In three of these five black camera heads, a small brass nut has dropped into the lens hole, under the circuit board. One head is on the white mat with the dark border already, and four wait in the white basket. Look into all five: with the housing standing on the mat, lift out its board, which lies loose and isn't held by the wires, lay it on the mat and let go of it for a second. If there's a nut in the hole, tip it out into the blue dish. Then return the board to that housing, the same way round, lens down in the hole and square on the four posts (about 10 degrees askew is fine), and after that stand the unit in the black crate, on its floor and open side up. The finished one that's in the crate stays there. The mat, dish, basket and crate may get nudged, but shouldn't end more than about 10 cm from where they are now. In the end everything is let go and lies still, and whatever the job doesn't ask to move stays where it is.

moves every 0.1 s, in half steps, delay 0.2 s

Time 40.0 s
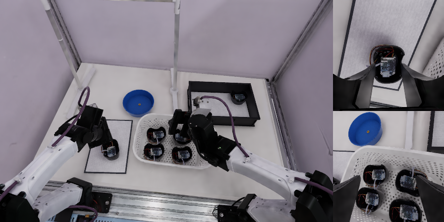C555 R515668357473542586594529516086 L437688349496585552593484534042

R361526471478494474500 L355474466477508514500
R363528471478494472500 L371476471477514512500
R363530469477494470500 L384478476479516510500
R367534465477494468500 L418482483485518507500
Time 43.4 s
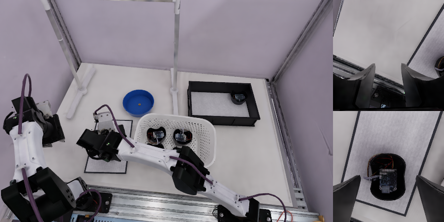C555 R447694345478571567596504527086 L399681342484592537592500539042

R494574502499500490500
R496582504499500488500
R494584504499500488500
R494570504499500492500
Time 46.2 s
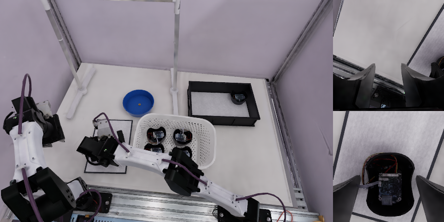C555 R446706345482571568596499527086 L399681342484592537592500539042

R502496500500500498477
R502496500500500500488
R500498500500500500488
R500500500500500500488
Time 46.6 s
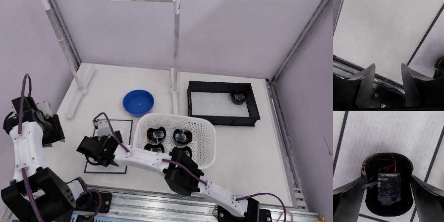C555 R446705345482571568596498527067 L399681342484592537592500539042

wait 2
R500484500500500502490
R500470500500500504490
R500438502503500510490
R500404502505500516490
R509364509508500521490
R519340516510500523490
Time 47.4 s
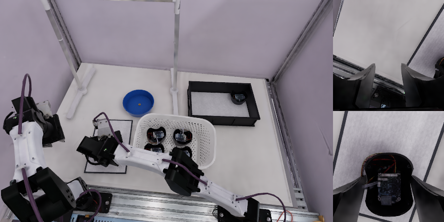C555 R447703345482571568596499527067 L399681342484592537592500539042

R541338533512502521490
R556348544511502517490
R594400568507506507490
R622442588502510502490
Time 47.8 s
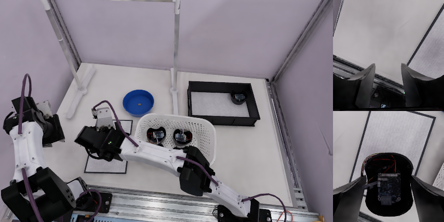C555 R450678346474565571596508528067 L399681342484592537592500539042

R640482597498512496490
R638498597496510498490
R628500592496508500490
R621498584496504502490
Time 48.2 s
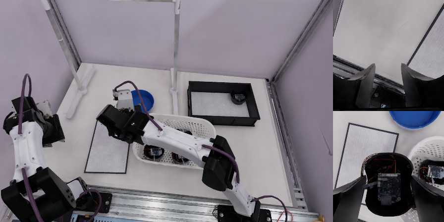C555 R473671360484565574598504518067 L399681342484592537592500539042

R617494585496504504490
R621494584496502504490
R624496586494504502490
R624498586494502502490
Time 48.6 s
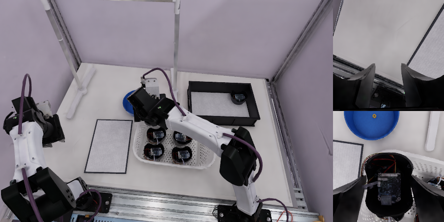C555 R496671373492568573599501510067 L399681342484592537592500539042

R622500586494502502490
R623506584494502500490
R620510590496500502490
R616512597496500502490
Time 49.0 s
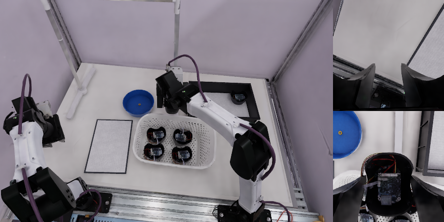C555 R519671387500571571600498502067 L399681342484592537592500539042

R605516610498498504490
R597522624500498506490
R580538624500496506490
R570552615496496504490
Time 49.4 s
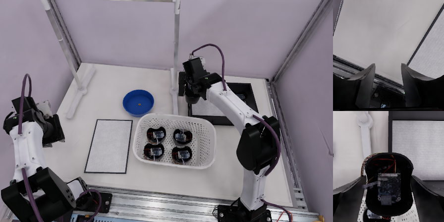C555 R541669402505571571600498496067 L399681342484592537592500539042

R550556592496492504490
R532550576499490506490
R520546552499490506490
R514542547499490506490
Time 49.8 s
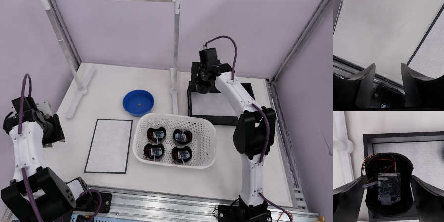C555 R552674416507571570600497493067 L399681342484592537592500539042

R503532540501490508490
R498526530501492508490
R494524521500494506490
R492522519500494506490
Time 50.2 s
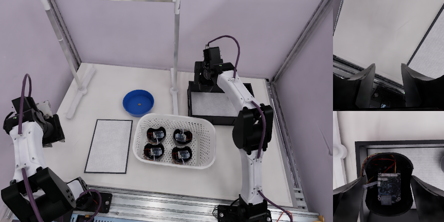C555 R556677420506572569600497495067 L399681342484592537592500539042

R492520519500494506490
R492520519500494506490
R494520519502496506490
R497514514
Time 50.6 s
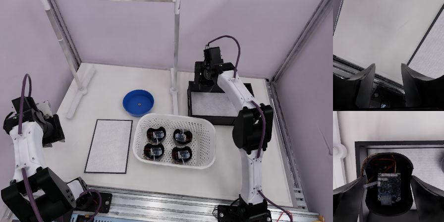C555 R555678420505572569600497496067 L399681342484592537592500539042

R499504510
R500500506
hold
R502504496
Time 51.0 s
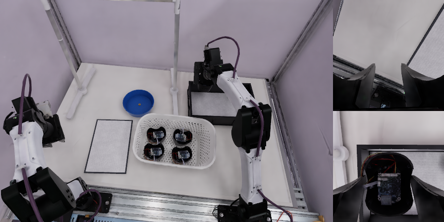C555 R554679423502571570600500497067 L399681342484592537592500539042

R501506494
R501508494
R501506494
R501504494
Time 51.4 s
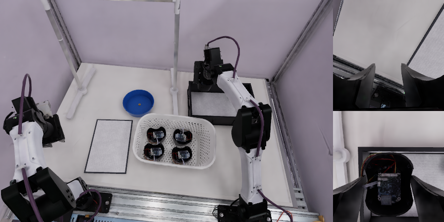C555 R554679423502571570600500498067 L399681342484592537592500539042

R502502496
R502500496
R502496498
R502494500
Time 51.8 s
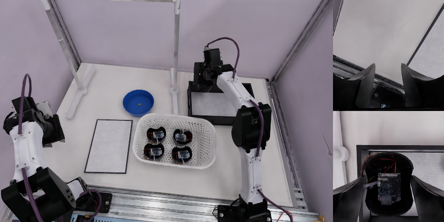C555 R554680422502572570600500498067 L399681342484592537592500539042

R502494500
R504506498 L516498501
R506516498 L530496502500502500500
R506536498 L572492500500506498500
R506542501 L608488501500512498500
R503542508506500501490 L644490494496514496479
R501538514508500501490 L660494489492510497479
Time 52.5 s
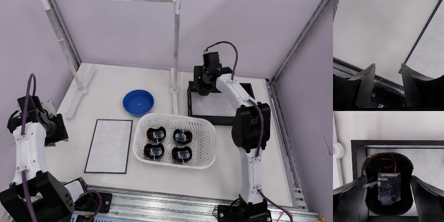C555 R555688420503575567600499497067 L406680344486591539594500534042

R499534518510500501490 L663504482484506497485
R498538520510500501490 L659508481482500497500
R499546518508500501490 L651508485480496500500
R499556514506500501490 L650498496486496499500
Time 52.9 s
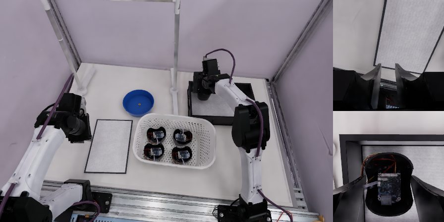C555 R556695420502574568600499497067 L435681343495593536599499516022

R499554512 L653488505490496499500
R501550512 L657486507492498499500
R501540510 L659488507492500501500
R499532510 L661492505490504501500
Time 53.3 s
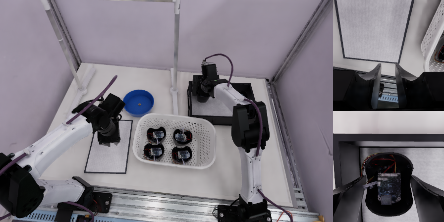C555 R555701421502573569600500497067 L460683342497596528600500509022

R501526508 L661492503490506501500
R501522508 L659494501488508501500
R500522506 L648500496490508501500
R500520504 L638508491488508501500
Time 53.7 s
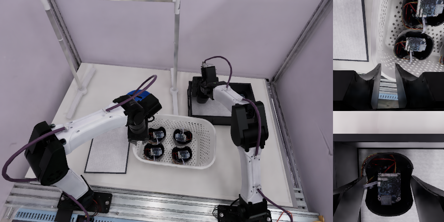C555 R555702422502571570600500497067 L487683344499597524600501502022

R502520502 L587522485490504503500
R502520502 L545528484492500503500
R500518502 L511518485494498502500
R500514500 L503506488
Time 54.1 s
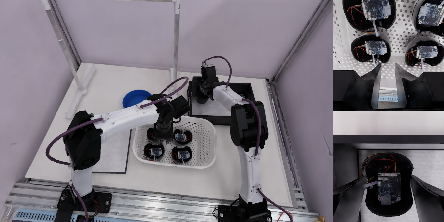C555 R555703422502571570600500497067 L505688344500598520600501498022

R500506500 L501504488
L499504488
L499504488
L501504488
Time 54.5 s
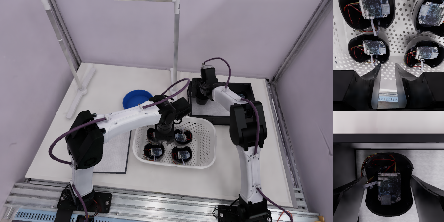C555 R556705422502572569600500497067 L505688344500598520600500500022

L499504488
L499504490
L497504490
L496504494
L496504496
L498504498
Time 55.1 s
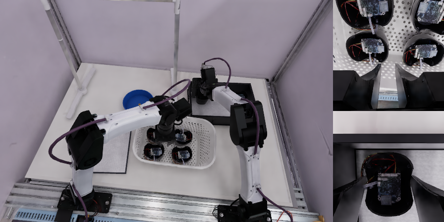C555 R556705422502572569600500497067 L505688343500598519600500499022

hold
hold
hold
hold
hold
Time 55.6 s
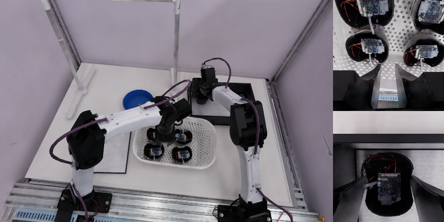C555 R556705422502572569600500497067 L505688343499598519600501499022

R500498500500500500514 L500506498
R500498500500500500510 L500514496
R500498500500500500509 L501522494
L506524496502502498500
R498482502502500500500 L510524499
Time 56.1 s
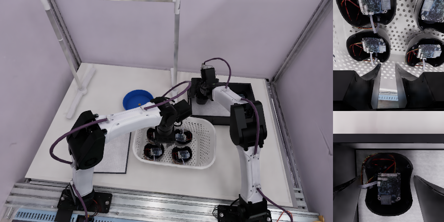C555 R556705422502572569600500497078 L504690341497598517600503499022

R498468504506500501500 L514524503503502494500
R499442506510500501500 L517526507505502494500
R497418508516500503500 L517528509505502492500
R497372506522498504500 L517532509505502494500
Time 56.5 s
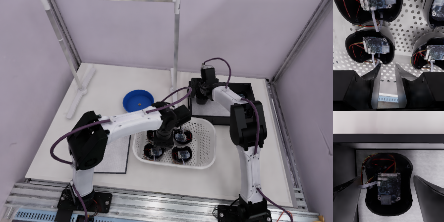C555 R556705422502572569600500497078 L503695339496599517600505498022

R498328502529496506500 L515534511503502494500
R503322466518480503500 L517528513505502494500
R510338427502466500500 L517524513505500492500
R513394415488464495500 L515514513505500492500
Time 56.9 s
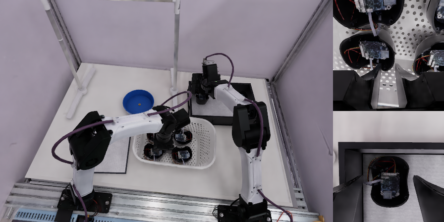C555 R555689424499564576600502499078 L503700339496599517600505498022

R511446417479468494500 L515506513505500494500
R503496438479478494500 L515500513503500494500
R494516452480484496500 L513500511503502494500
R493512464486490497500 L513498511503502494500
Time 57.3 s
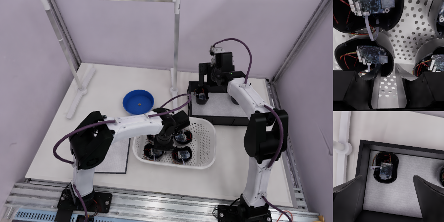C555 R558673416490565576599500513078 L503702339497598517600504498022

R496504472490494499500 L513498511503500494500
R496500478494498499500 L511498509
R496498480 L507498507
R497496484 L504498506
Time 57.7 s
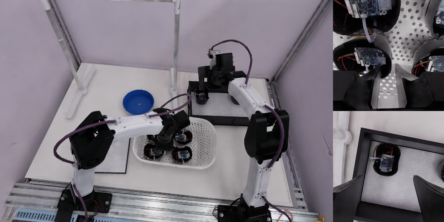C555 R558675414488568572599500516078 L504702340498598518600502498022

R499492488 L502498504
R500486494
R500486498
R500492500
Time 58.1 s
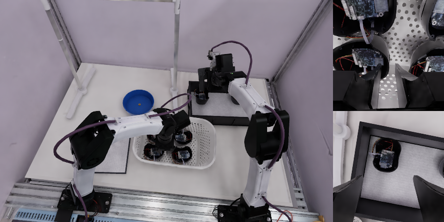C555 R558676412489570571599500516078 L505702340499598518600501498022

hold
R500504502
R500506502
R498506502
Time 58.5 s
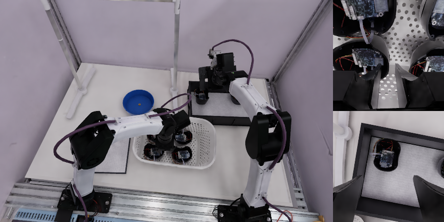C555 R558674412489569571599500516078 L505702340499598518600501498022

R498506500
R500504502
R498504502
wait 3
L500498500500502500479
L500498500500500500479
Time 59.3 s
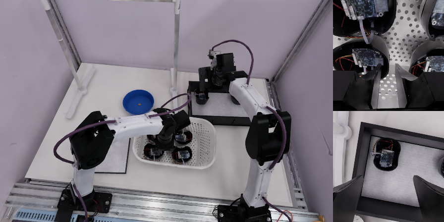C555 R558674411489570571599500516078 L505702340499598518600501498022

L500498500500500500488
hold
hold
hold
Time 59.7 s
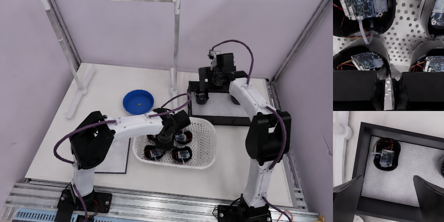C555 R558674411489570571599500516078 L505702340499598518600501497004

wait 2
L500482502
L500468502
L500424502
L496388498
L489368493
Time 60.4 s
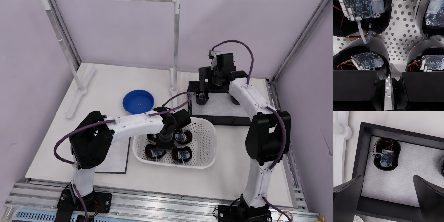C555 R558674411489570571599500516078 L507698341501598519600500497004

L481364488
L458380483497504508497
L442392483495506510497
L411426487495516510497
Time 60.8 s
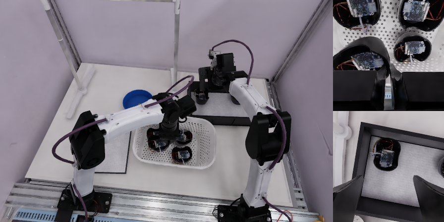C555 R558674411489569571599500516078 L510681343504598521600497497004

L383450492495524508497
L365470497497540506497
L361484497498554504497
L359496500500584502497
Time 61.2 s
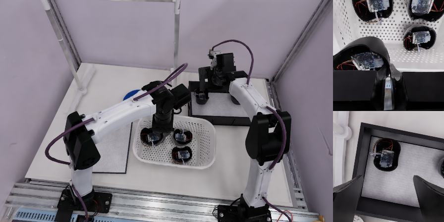C555 R558674412489569571599500516078 L497670344502598519599500490004

L358506504500606500497
L355530514502620498497
L357548520504626496497
L384592524504610496497
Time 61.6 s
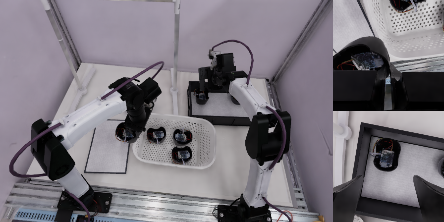C555 R558675412489569571599500516078 L473670344506599514589501455004

L412622525503594494497
L454628524505568492497
L480620522509550489497
L502588520513532487497
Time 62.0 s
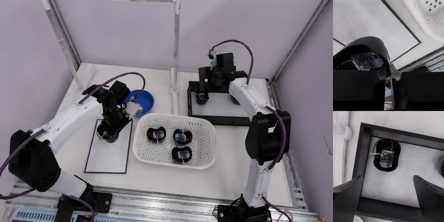C555 R558674412489569571599500516078 L453686345509599505564498423004

L509572515513520489497
L511552511509512491497
L508544505507506491497
L506536498503504494497
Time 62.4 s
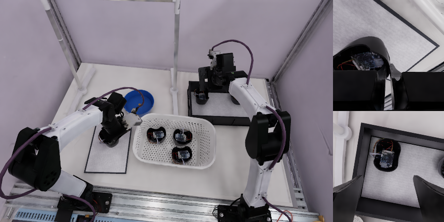C555 R558674412488569571599500516078 L452696346512599507554499416004

L503534492501502494497
L501526490
L503520492
L503516492
